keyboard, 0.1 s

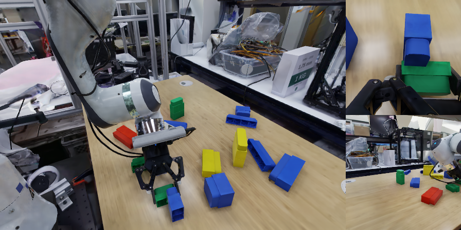R -38 455 271, 21 70 -68, -95 -1 -31, 63. Camera 474, -2 55 83, 100 4 0

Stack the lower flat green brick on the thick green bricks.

> a1 r1 w4 x39
